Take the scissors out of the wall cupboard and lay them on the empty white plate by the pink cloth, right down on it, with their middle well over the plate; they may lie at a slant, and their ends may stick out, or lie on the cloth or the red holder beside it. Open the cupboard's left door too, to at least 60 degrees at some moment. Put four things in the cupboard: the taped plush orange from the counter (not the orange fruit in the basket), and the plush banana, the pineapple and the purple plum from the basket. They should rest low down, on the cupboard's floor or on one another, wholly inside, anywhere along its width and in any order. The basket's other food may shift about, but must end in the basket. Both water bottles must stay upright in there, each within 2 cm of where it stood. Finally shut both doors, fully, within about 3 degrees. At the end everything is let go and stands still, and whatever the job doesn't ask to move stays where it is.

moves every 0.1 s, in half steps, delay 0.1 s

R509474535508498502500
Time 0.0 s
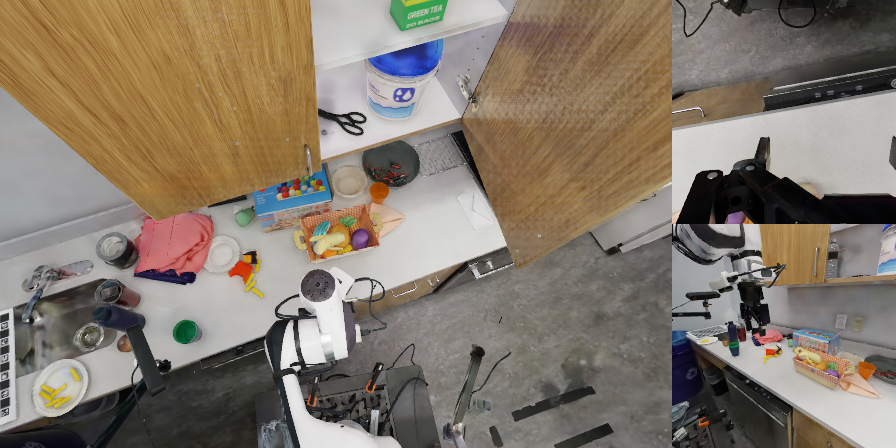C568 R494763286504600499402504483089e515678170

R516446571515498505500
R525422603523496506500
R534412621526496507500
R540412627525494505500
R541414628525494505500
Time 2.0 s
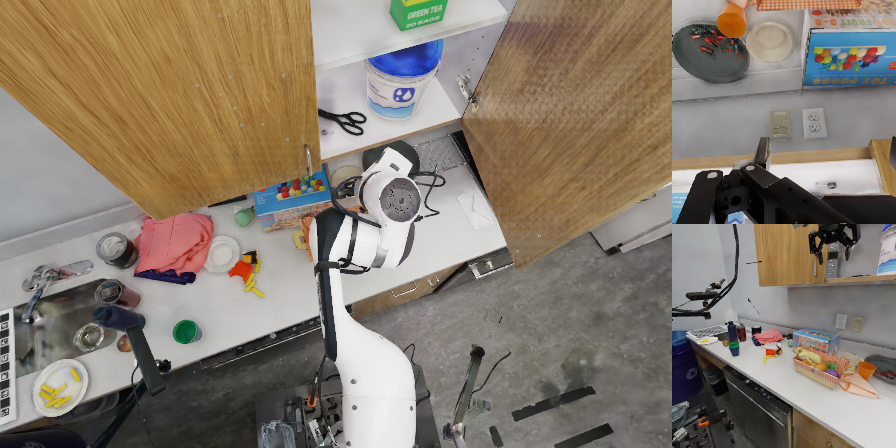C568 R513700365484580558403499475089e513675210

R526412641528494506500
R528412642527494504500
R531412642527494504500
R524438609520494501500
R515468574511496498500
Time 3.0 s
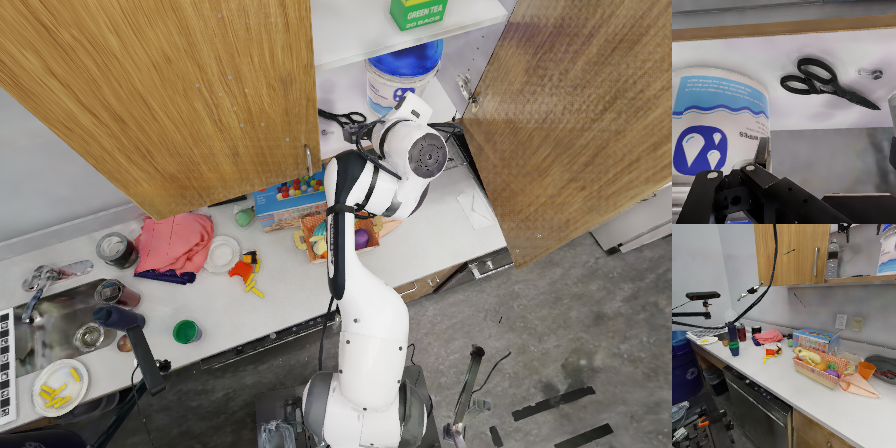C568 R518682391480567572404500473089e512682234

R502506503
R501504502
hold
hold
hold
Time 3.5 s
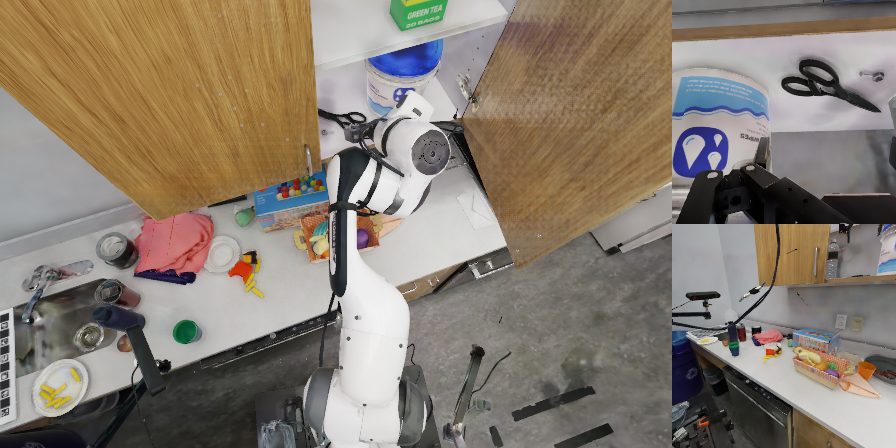C568 R519683392479567571404500472089e512683235

hold
R482514519504494502500
R464526540507488503500
R454536557508484504500
R448540570511484505491
R447540580515484505491
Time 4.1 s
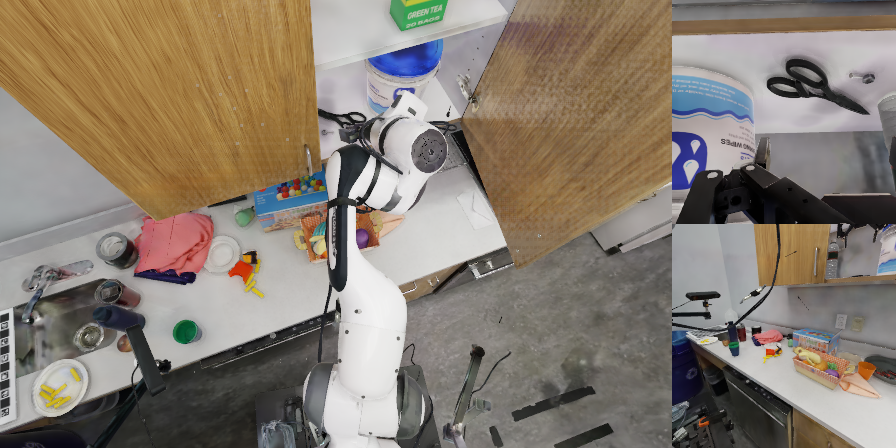C568 R512688396472566570407498464086e512685239

R450534581515486505494
R450532581517486503500
R450530581517486503500
R452528580517486503500
R453530581515486505491
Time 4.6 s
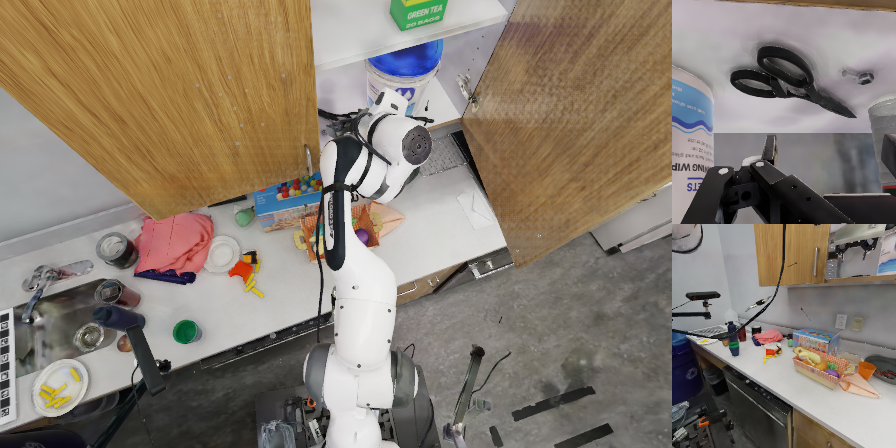C568 R502696408462561569412498453080e511693250

R452530584516486506491
R454530583516488506494
R462544573513490506500
R468558564512494504500
R476562554509498503500
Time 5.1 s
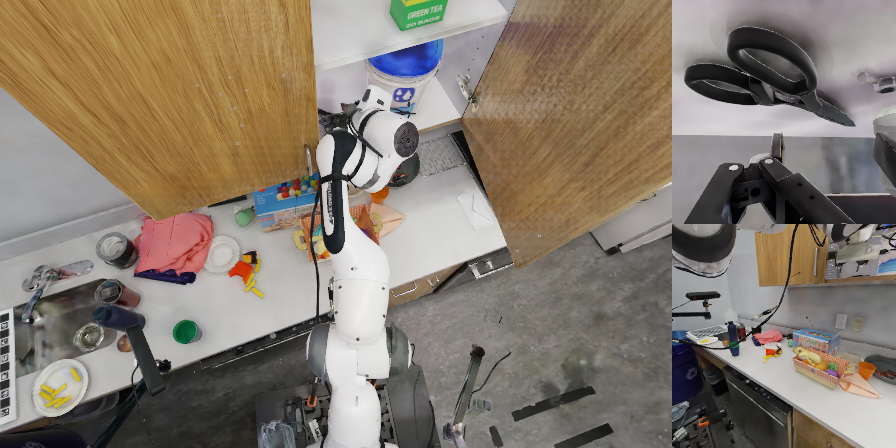C568 R493706419453556568417499444071e511704260

R486540540508500502500
R493514526507502503500
R504500517506502501485
R512498514504504502485
R517498515504504502473
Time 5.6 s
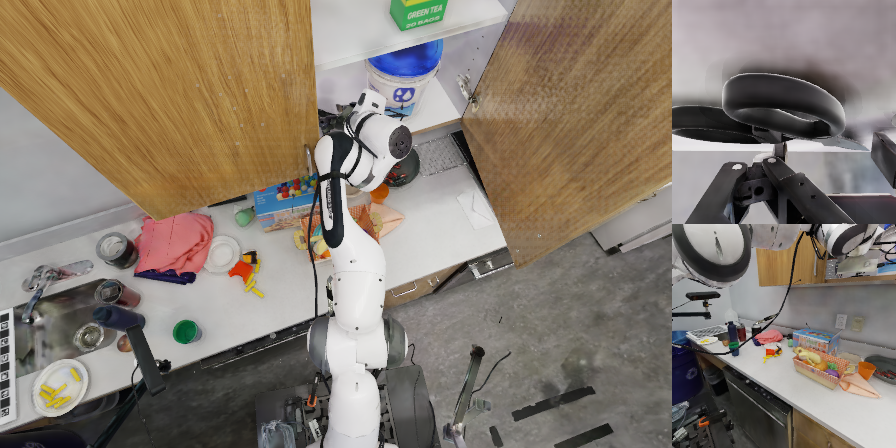C568 R492711424453554569417500444062e511709264

R517502515501502502484
R510502512501502502471
R505504508501502502480
R500504507499502503490
R498506504
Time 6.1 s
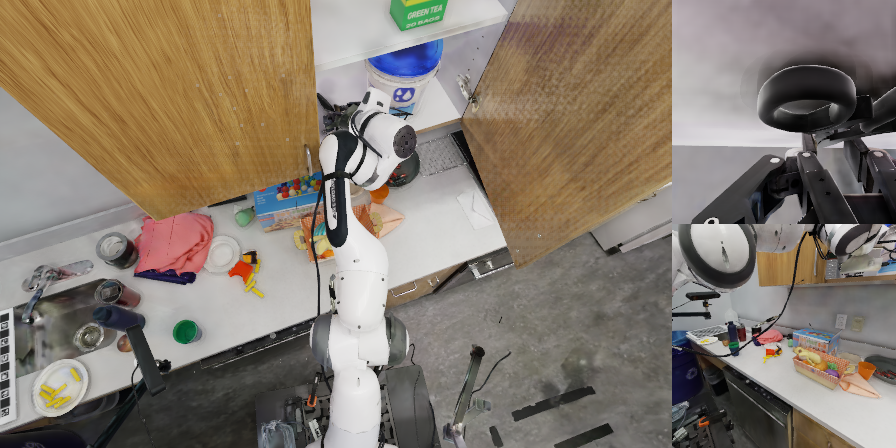C568 R495710425453553570417501444028e512711266

R498506504
R498506504
R499506503
R498506501
R498506501
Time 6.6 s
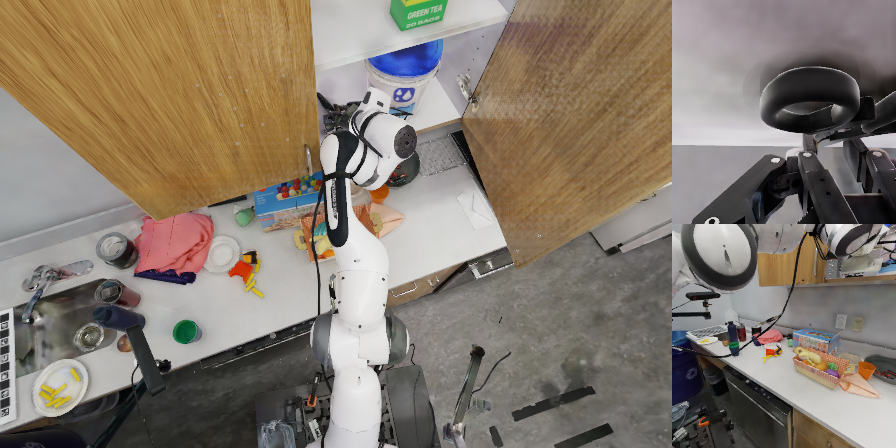C568 R495710425452553570417500444027e513712266

R498506501
R516506477499502498515
R533506452499502498515
R531506453499500498512
R527506454
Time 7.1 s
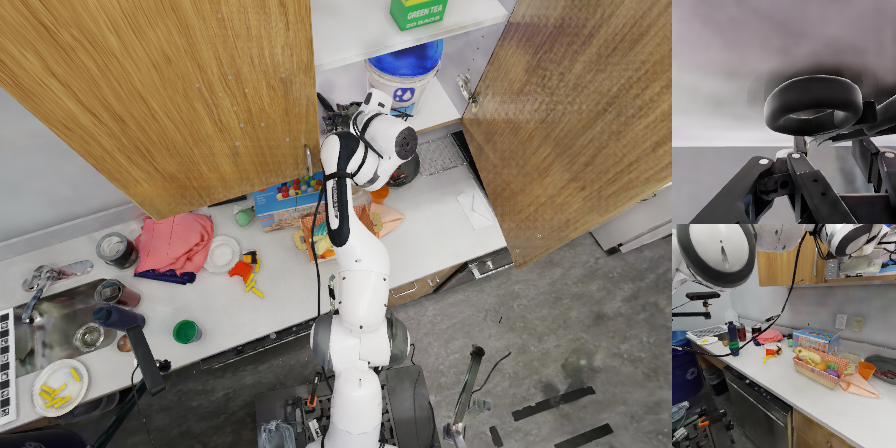C568 R496710424453552571416499445042e513710265

R518504462499498498460
R509504470501498497460
R506504477501498497462
R503506479502498499468
R503506483502500499468
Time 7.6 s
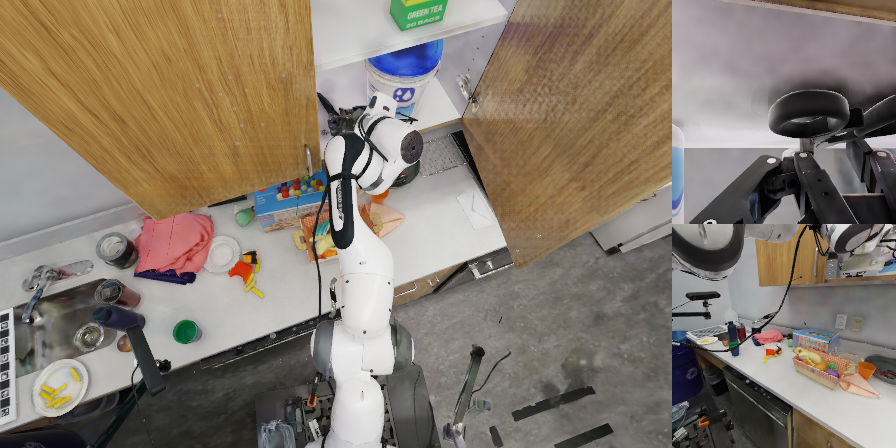C568 R498710422453553570417500445032e513704261

R503508486500500500468
R501514490
R499520496
R498518501
R499512506
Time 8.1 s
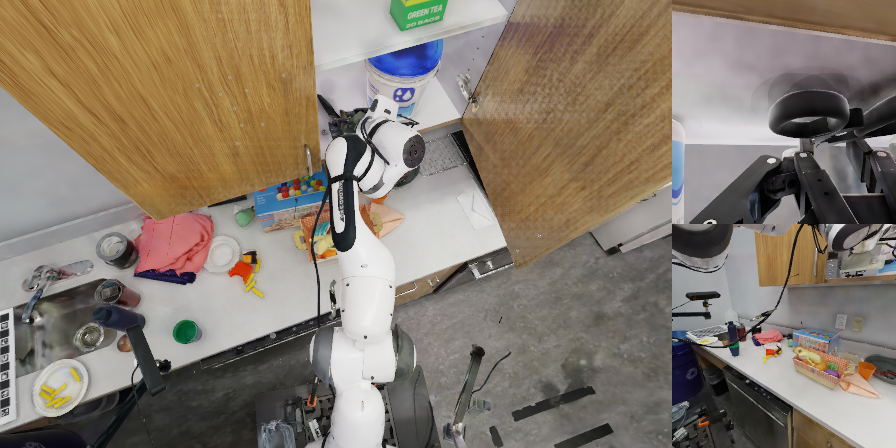C568 R499710419453553571417500444032e513700257

R507474493
R516444480
R529422460
R543408441
R537434447493500500490
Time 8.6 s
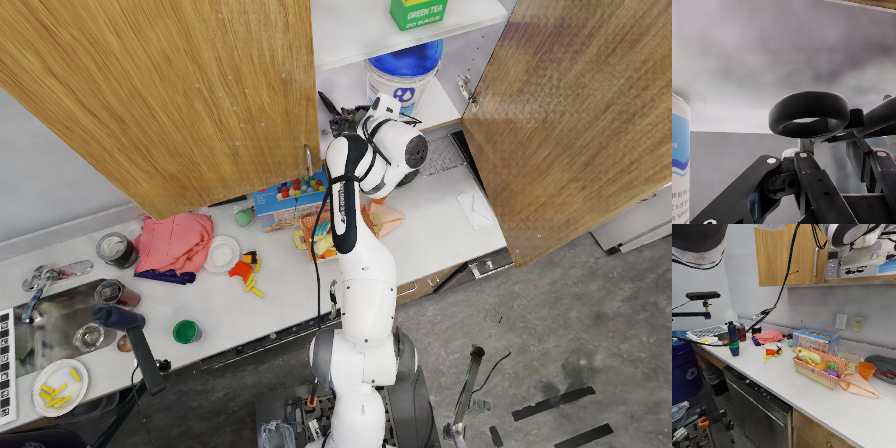C568 R500703417453551572417502445032e514699256

R526466459491500501490
R513494477491500501490
R507510488490500499490
R506512494493500500490
R506506494493500500490
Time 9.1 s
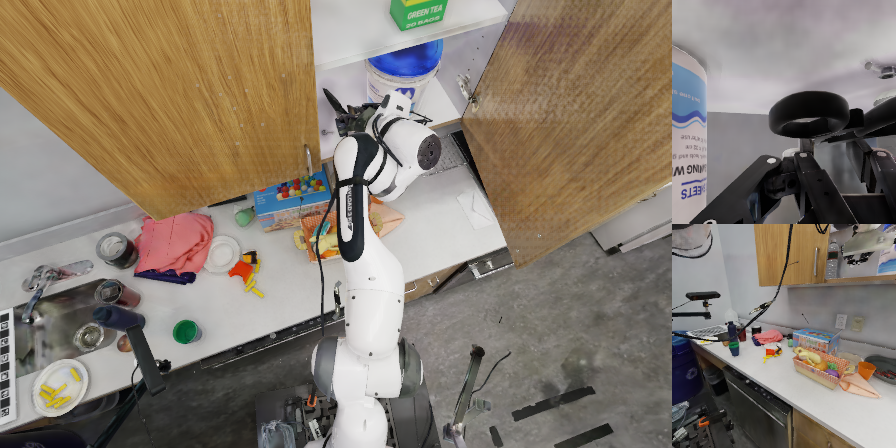C568 R503696412453551572417501444032e515694251

R507502496494500499490
R508498497
R504494499
R504492502
R501494504
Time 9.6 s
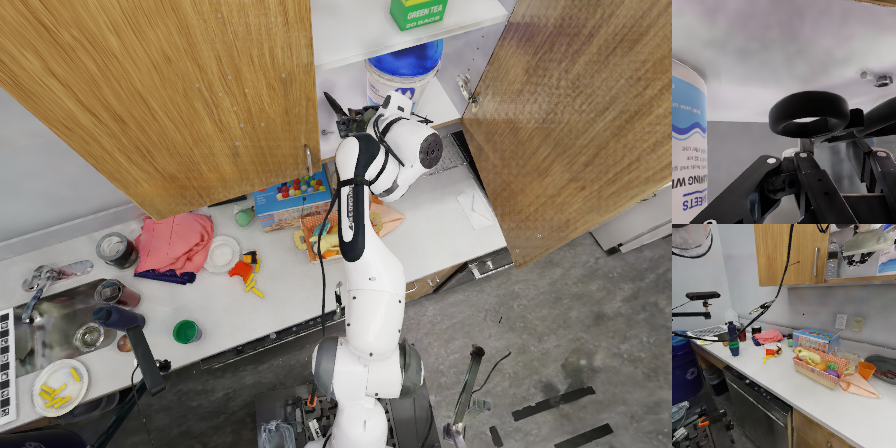C568 R504697411453553570417500444032e515694251

R501498504
R501500504
R502502506
R501502504
R501502504
R506504477497506499490
R514504448497510499490
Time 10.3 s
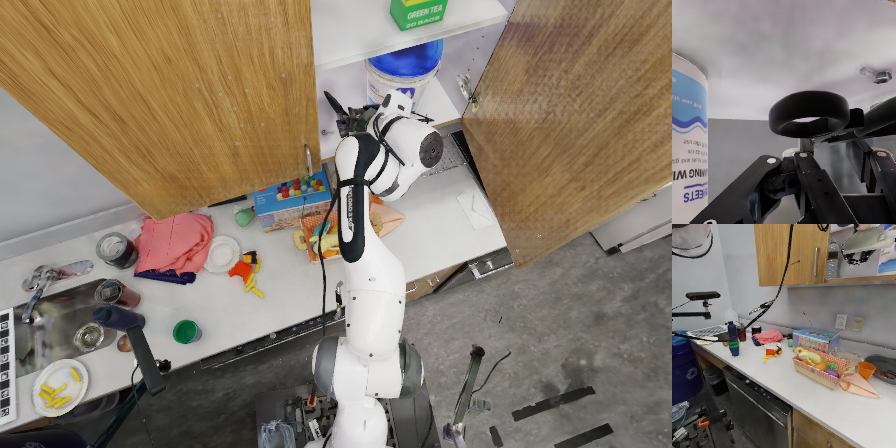C568 R504697411453553570417500445032e515693250

R520504417494514499490
R517502420496514498490
R516502401496516498490
R515508392495516496490
R517514381495518496490
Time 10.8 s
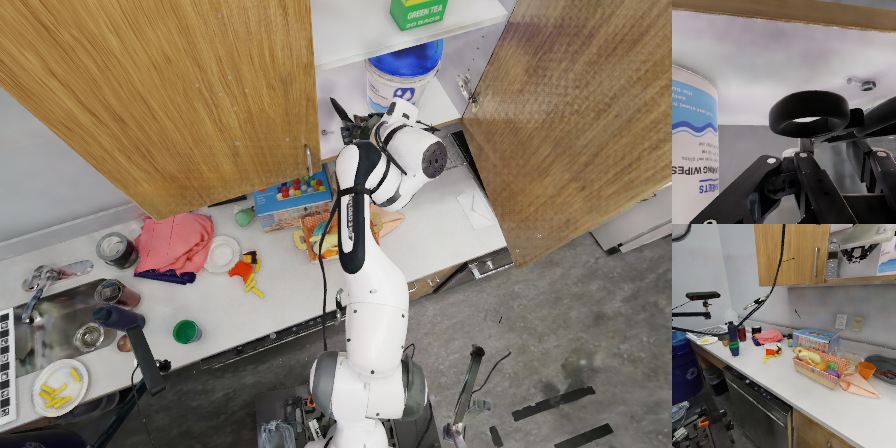C568 R508696401458556571413499450032e514686240

R511516397496516498490
R512516391496516498490
R513516389496516498490
R517516381495518496490
R511514400496516498490
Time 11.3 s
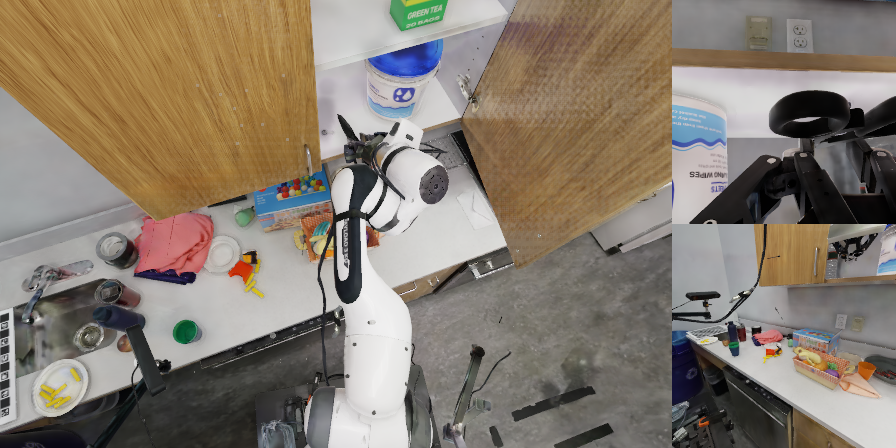C568 R512696386465560572410499457032e513678224

R510514395498516497490
R508518392498516497490
R510520384498516497490
R505516401499512498490
R493526402498510497490
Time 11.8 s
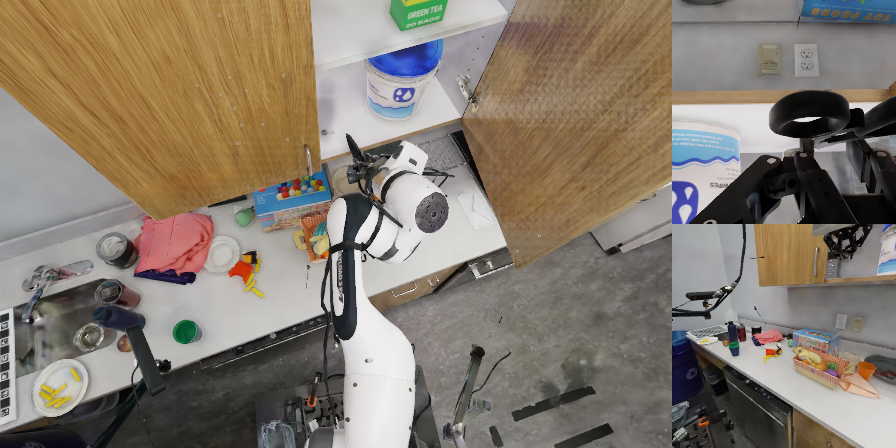C568 R515697371472564572406499465032e512674209

R481538402497508495490
R474550398494508494490
R474540417498506497490
R463546429499502496490
R453556440498500494490
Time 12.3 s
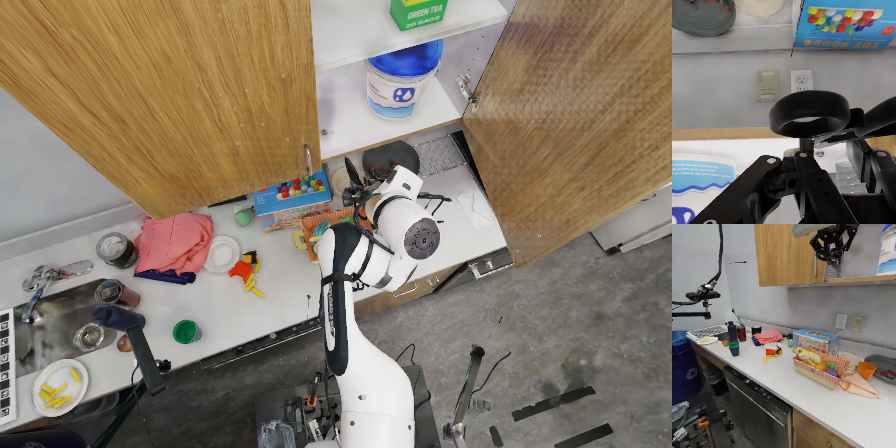C568 R512703358475568569405499467032e511673197

R443568446496498493490
R451556458498498494490
R449556462498496494490
R445556464498494494490
R436564465498492494490
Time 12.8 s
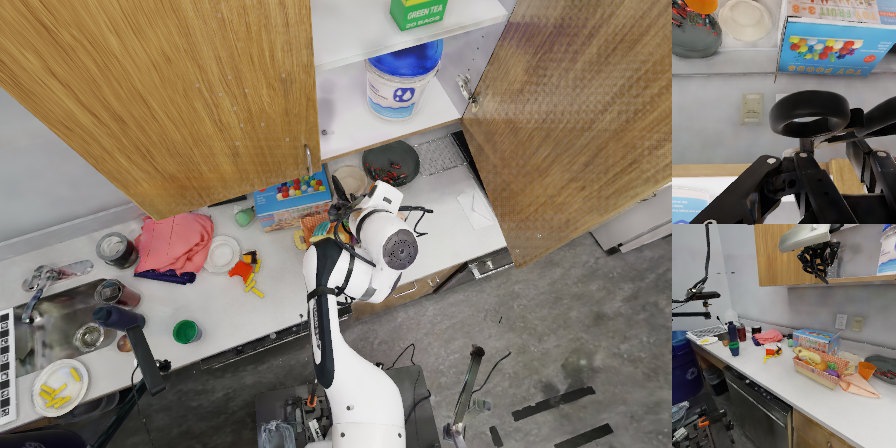C568 R503714353475573564407499464032e510673193

R447550470499494496490
R447552470499494496490
R444554470499494496490
R437562470498492494490
R449550474501494494490
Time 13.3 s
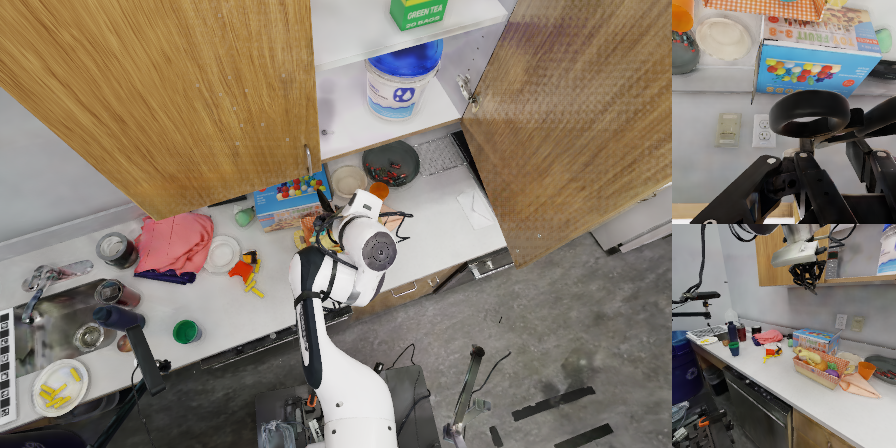C568 R494724350473576558409499459032e510673193

R447552475499494496490
R446556476498494494490
R438564474498494494490
R449552481499496496490
R447556482499494496490
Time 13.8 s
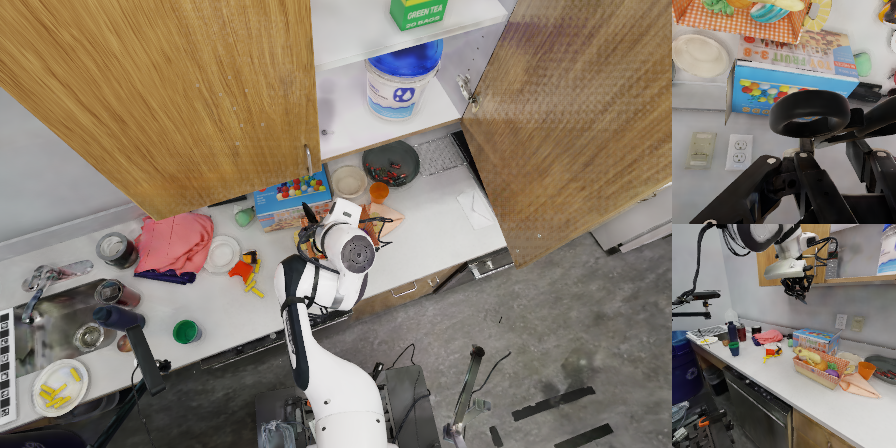C568 R482735345472580552411499454032e509673194

R446558483498494494490
R437566481498492494490
R448554486501494494490
R445554489502496496490
R443556490502496496490
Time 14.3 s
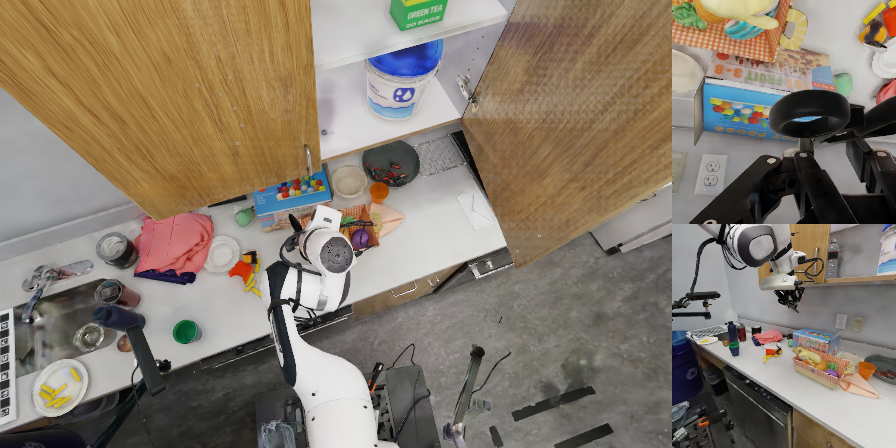C568 R473746343471583547414499449032e508673197

R435562488499496496490
R446550490
R442552492502496496490
R439552495
R432560495503496498490
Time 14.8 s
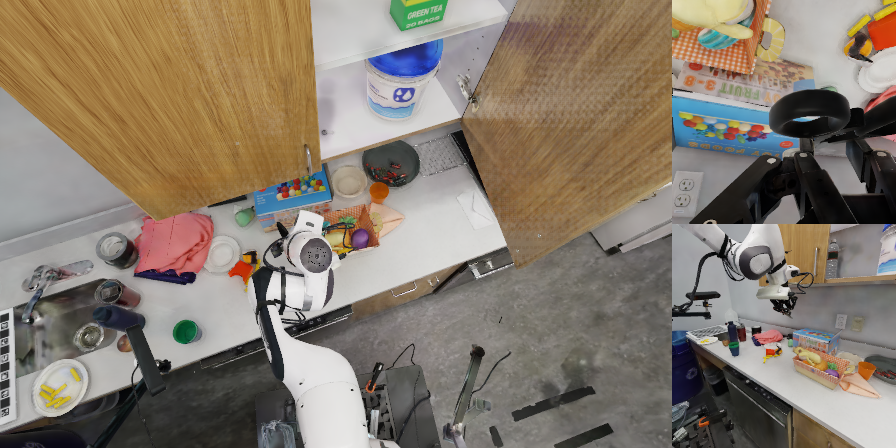C568 R462755342471586543415499447032e506673202

R445548496
R441548498
R439548502
R427554502
R439544502
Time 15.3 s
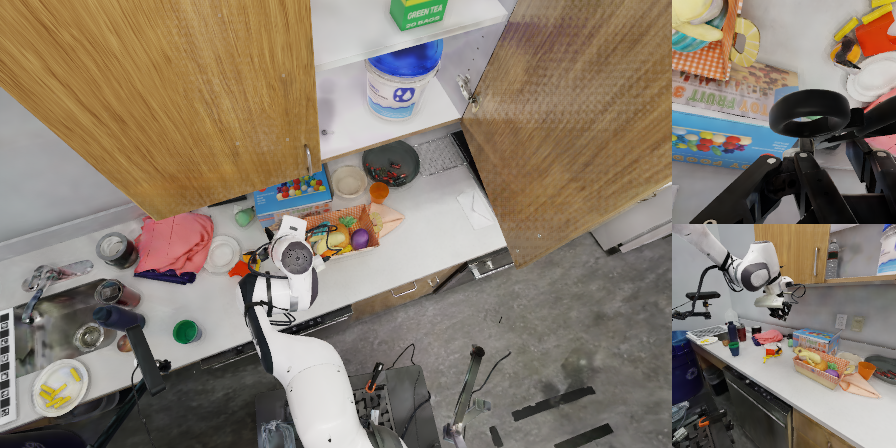C568 R452764341471586542416499445032e504674208

R437546503504500499490
R434546505
R424548509
R434536510506498501490
R430538510505498504490
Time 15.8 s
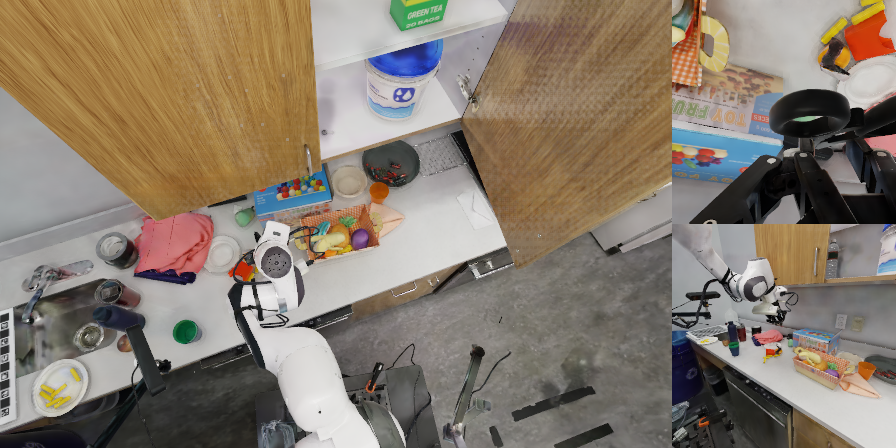C568 R439775342473587541416500445032e501676217

R427540512505498504490
R418546511505498504490
R429538508
R426540508
R426542511
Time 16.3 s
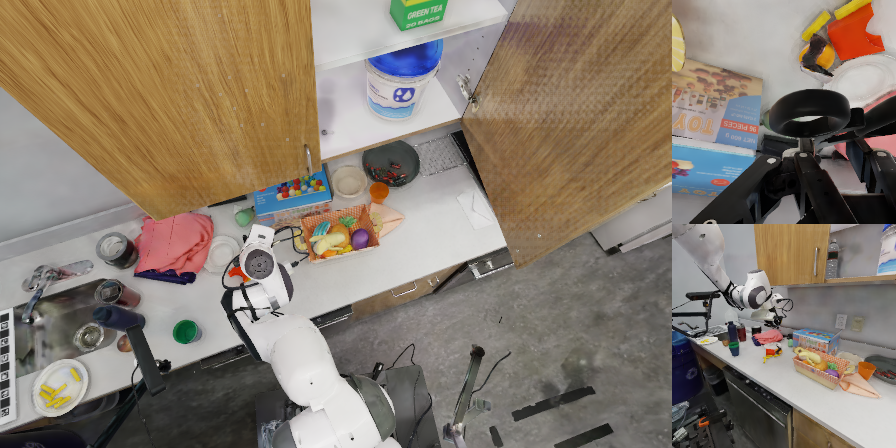C568 R429783342473587541417499445032e499679226

R418546511506498501490
R432536509
R428540511
R424540512
R417546512505498504490
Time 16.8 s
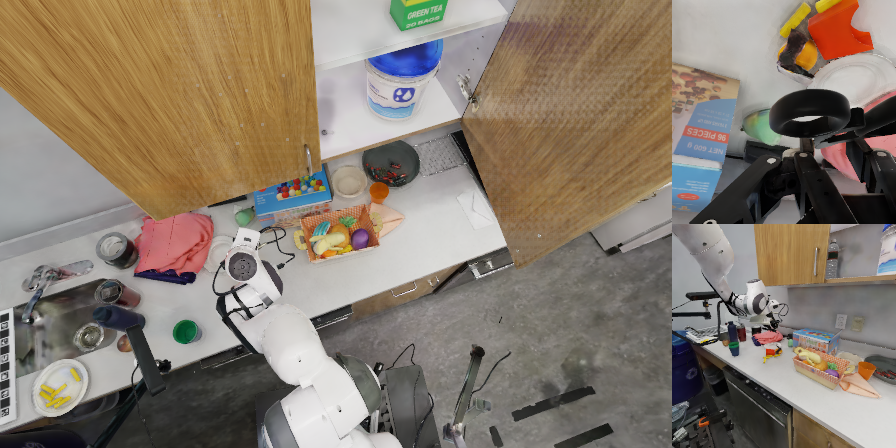C568 R417793344474588540417501445032e493685235

R429536508503498505490
R427540509505498504490
R425542513505498504490
R418548513508498504490
R430538510506498506490
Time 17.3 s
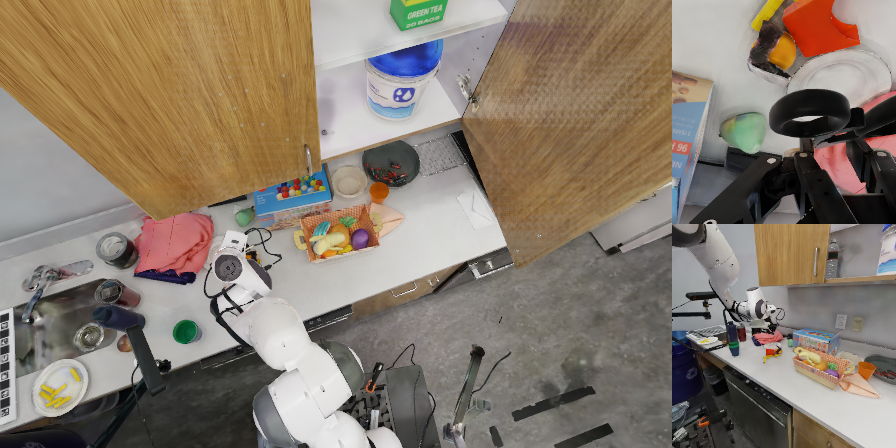C568 R405802345474588540417500445032e485691241

R431546514510500508490
R435554521514502510490
R433562525518502512490
R443550518515500509490
R446556523520502513490
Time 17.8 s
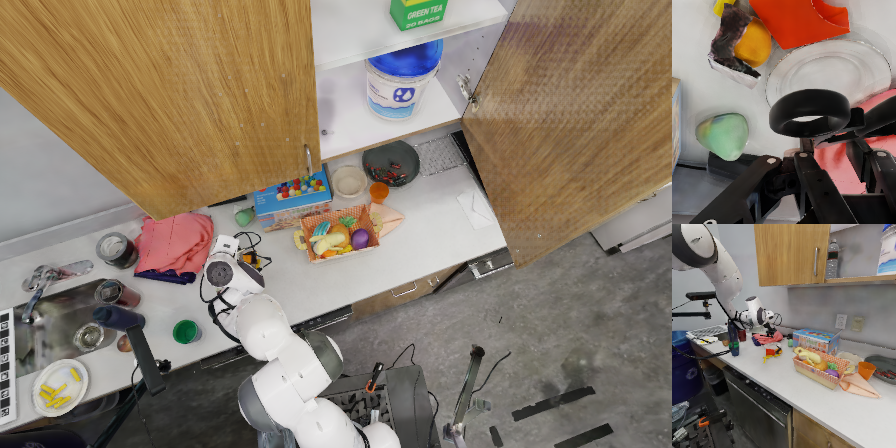C568 R396813348472585545416501446032e475700245

R450558530525504517490
R453560534528506517490
R458552523523504513490
R459544522522502515490
R462532522520504516490
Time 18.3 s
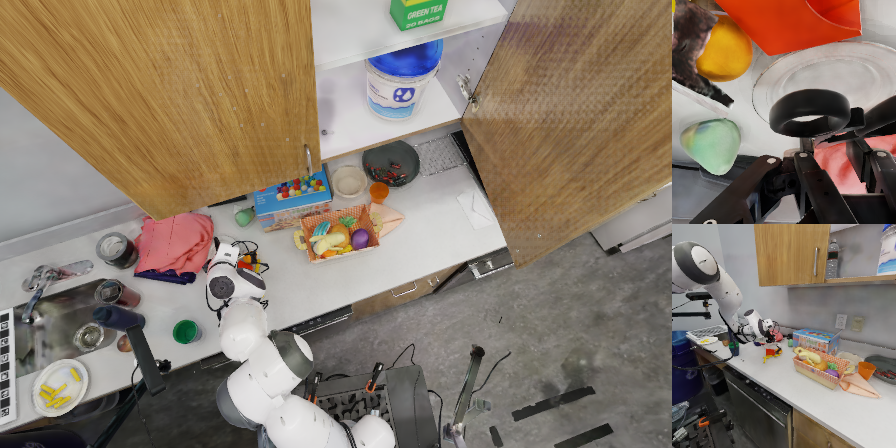C568 R391825353469577556413502450032e460712245

R469524523519504514490
R473520520518504512490
R475514516515502512490
R478510514514500510490
R482506512514500510490
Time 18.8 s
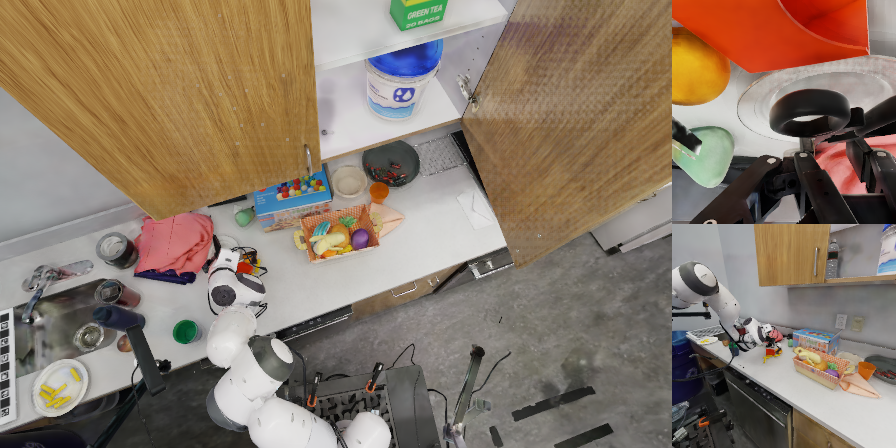C568 R388831356467571563412501453032e451723244

R483502511511502510490
R484502508511502510490
R484502505511502510490
R488498503510500508527
R491494501507500507527
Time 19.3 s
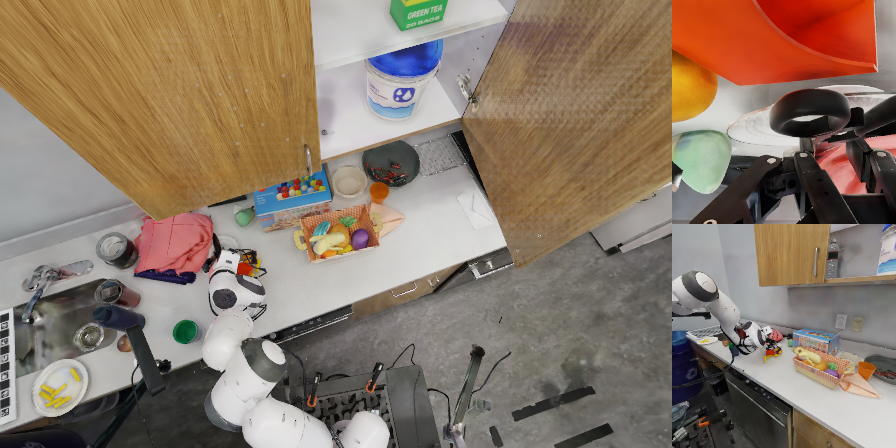C568 R386834358467567566411501454032e448728243

R493492500506500506527
R496488501506500506517
R496488498504498507507
R495488496503498505500
R499492496
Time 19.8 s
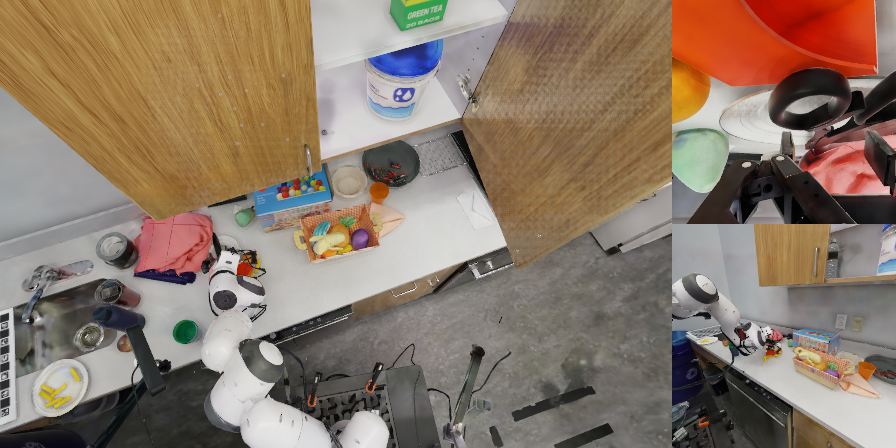C568 R385833359465565567411500454058e447730242

R502496496
R504498495
R504500495
R504500495
R504500495
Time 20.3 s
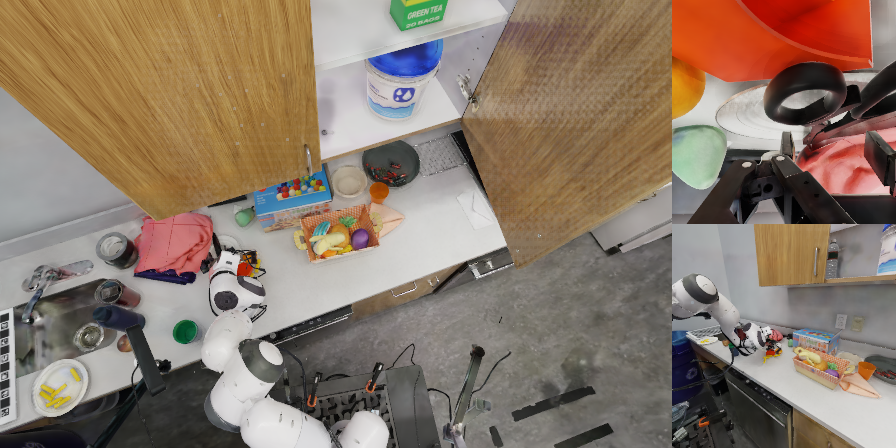C568 R385833359464564568411499454058e447730242

R502500496
R502498496
R502496499
R502496499
R502496499
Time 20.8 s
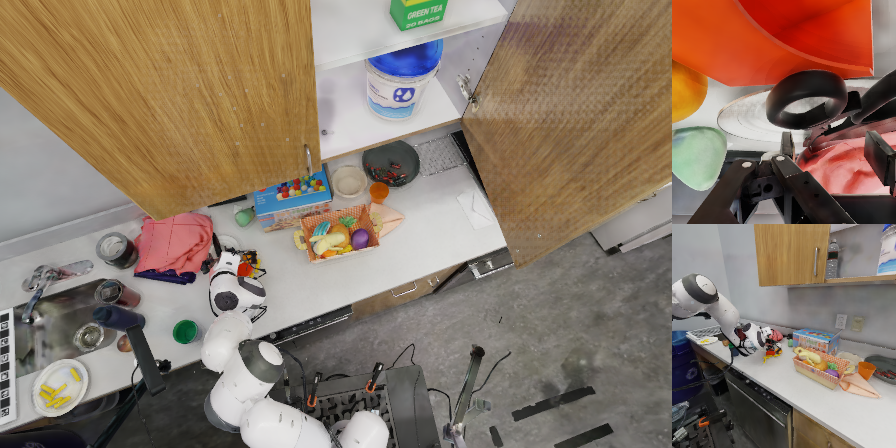C568 R385833358464565568412500453058e447730242

R502496499
R502496499
R502496499
hold
hold
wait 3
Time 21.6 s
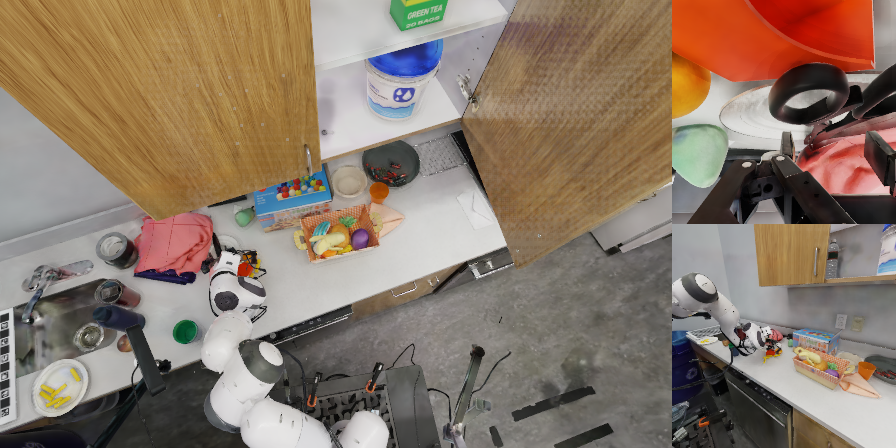C568 R385833358465565568412500453058e448728243

hold
R501484494487506502500
R503468491472512501500
R507452486458518501500
R513434487453520502500
R521428489453524502500
R529436490455526501500
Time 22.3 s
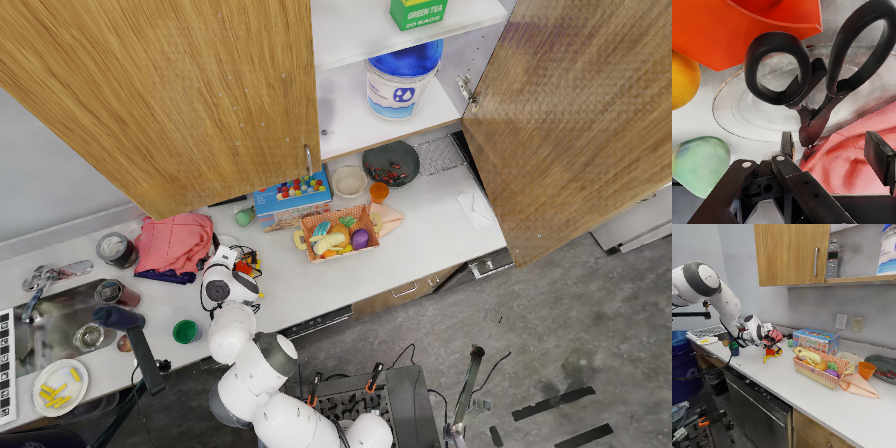C568 R385826356469577556407489464058e456718246

R537456488461532499500
R540474488464538500500
R542490491468546499500
R543498493471550500500
R543502500476554499505
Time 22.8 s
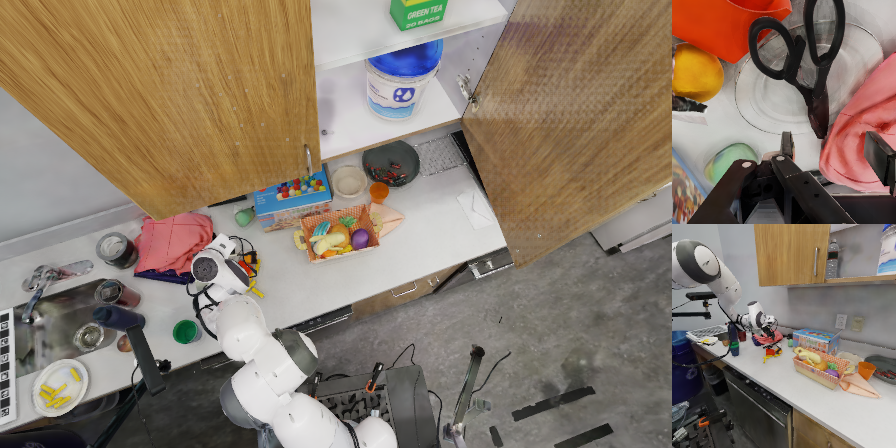C568 R390818353479588543402484486058e465707246

R546500508479556497505
R547500513483558497505
R546498515483560497500
R544498516485560495500
R544498516485560495500
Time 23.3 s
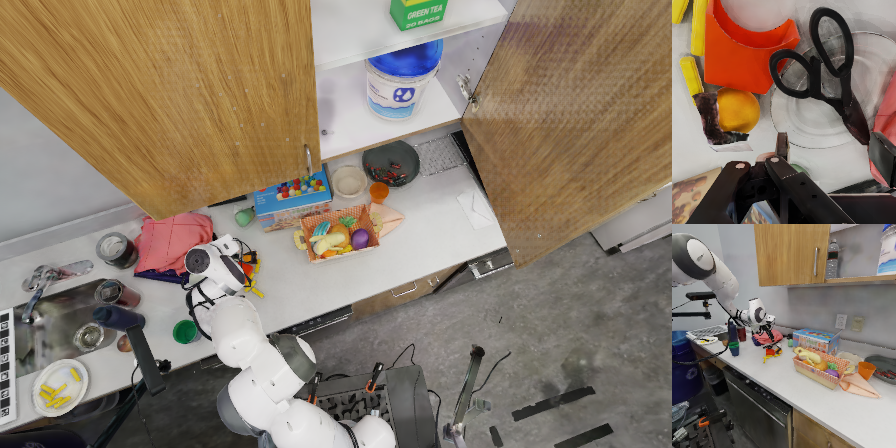C568 R397818351491593536402485514064e464706243

R543498517487560494500
R541500519487560494500
R541500519488560493505
R538502521489560495505
R525506524494546494500
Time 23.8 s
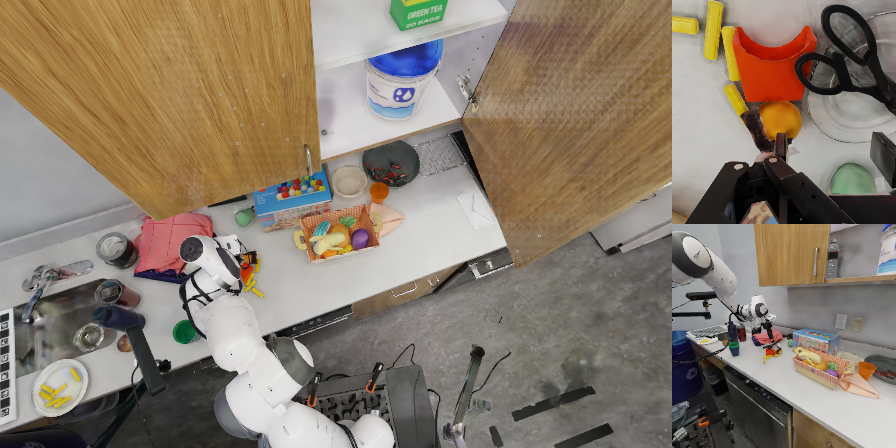C568 R405817349505597525413492548070e463706242

R522510526494542494500
R522512526496542493500
R522512526496542493500
R520510527497540495500
R519508526497538495500
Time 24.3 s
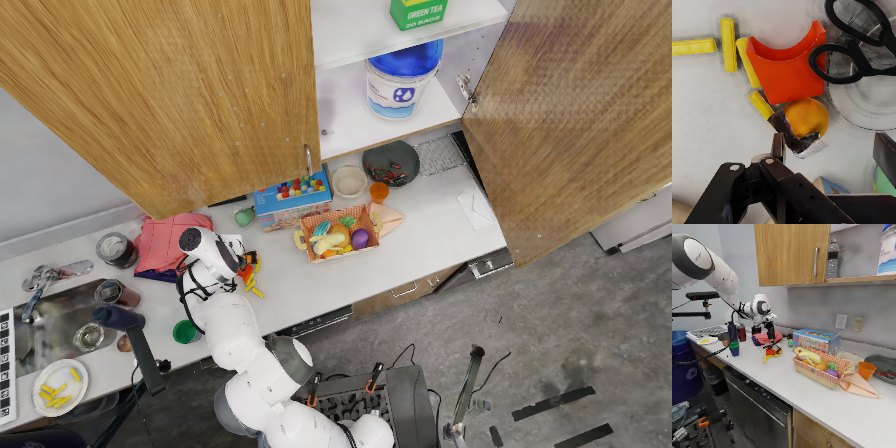C568 R410817348511598518424497565070e462707243

R519508526497538495500
R519508526497536495500
R513508527498528494500
R509510528501520494500
R504510528502514496500
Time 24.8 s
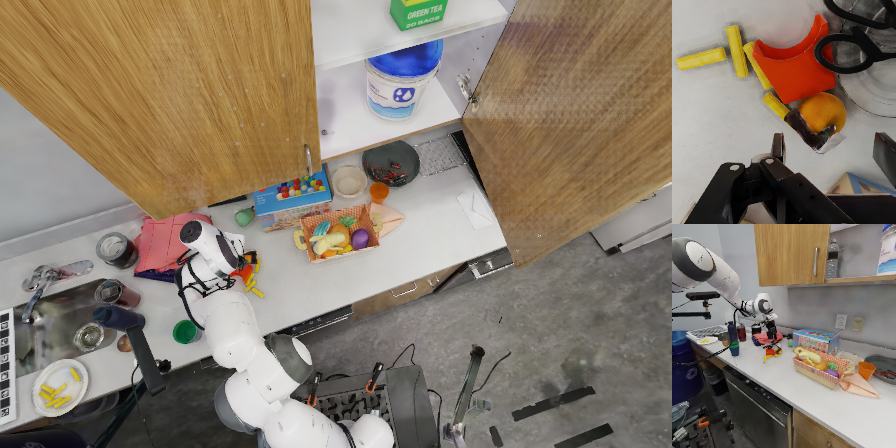C568 R412816348514598513433500574070e462709244

R503512527502512496500
R503510527502512496500
R503510527502512496500
R500506526503510498500
R495502522504506499500
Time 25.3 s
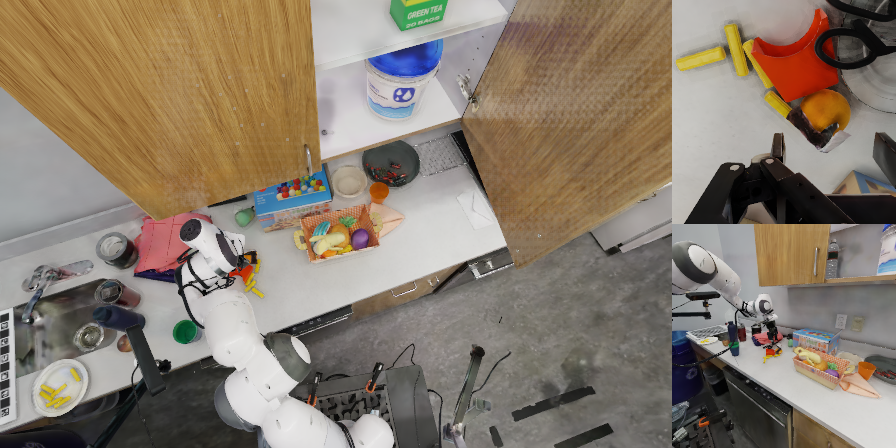C568 R414818350517598512437502577070e461711245

R494496516
R494492509
R497492502
R499494498
R502498496
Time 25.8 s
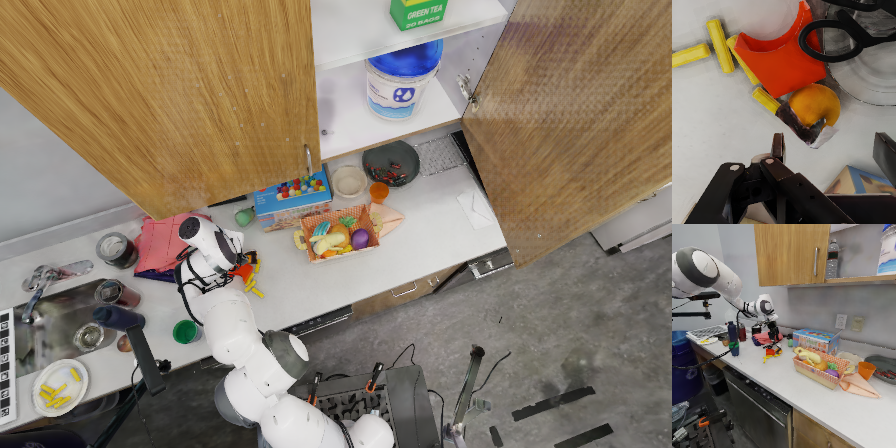C568 R412818352517598513438500578070e460713246

R504500495
R504500495
R504500495
R501500494
R501500494
R501500494
R501500494
R501500494
R501498494
R499496496
R498496497
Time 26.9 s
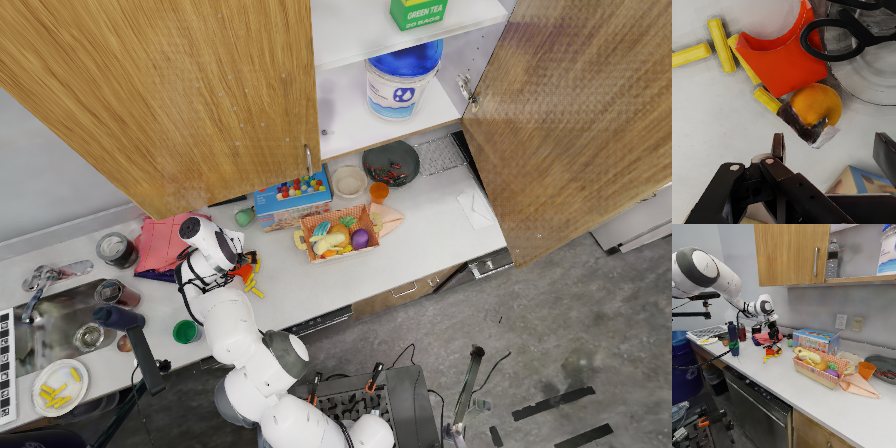C568 R413818352517598513438500578070e460713246

R499496498
R499496498
hold
hold
hold
hold
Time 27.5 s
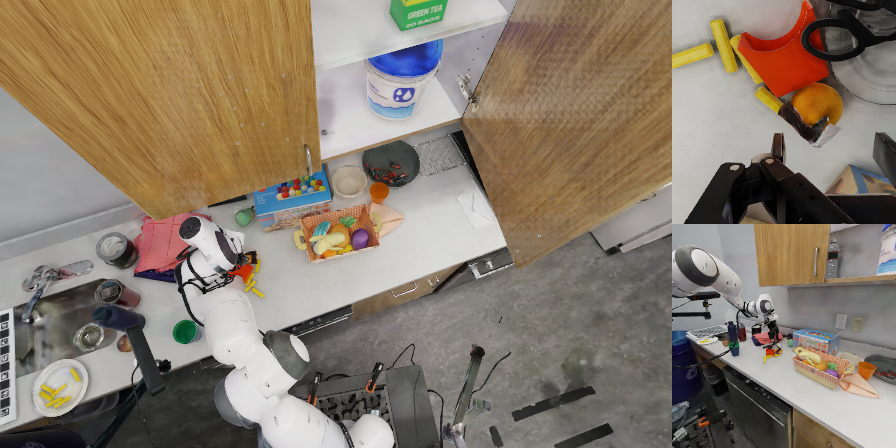C568 R413818351517598513438500578070e460713246

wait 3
R505530508496500498500
R510558512491500494500
R515586519488500489500
R511580521489500490500
R508586526490500492500
R505590526491500494500
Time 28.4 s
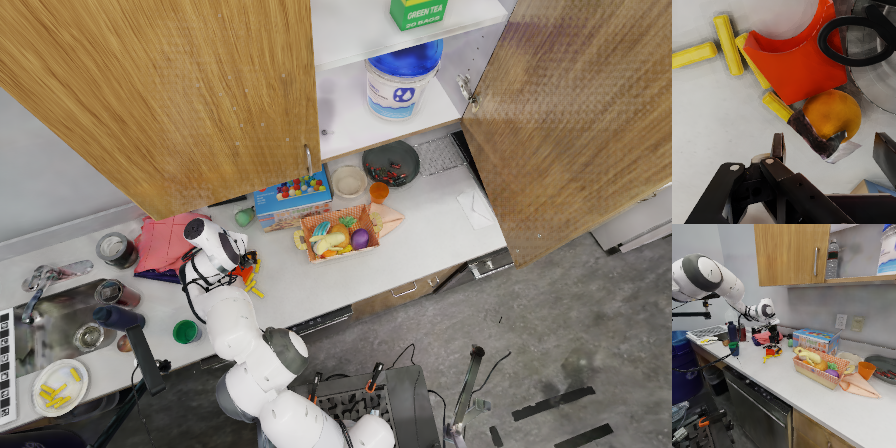C568 R416826351520598509437506578070e459717249

R505598526491502494500
R503578522492502496500
R499554520
R495528518
R494514513497500499460
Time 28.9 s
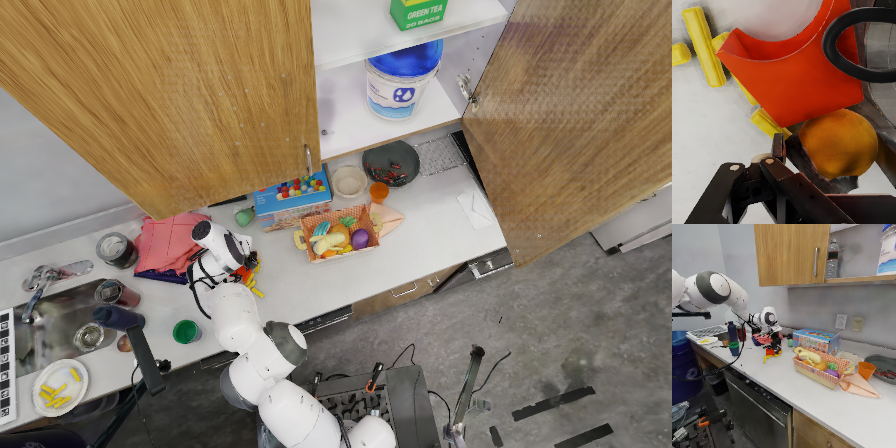C568 R417839353522597506438509578070e458727253

R495508511497500499460
R493504512498500501460
R492500513500500500460
R490500511501500502460
R490500511503500501460
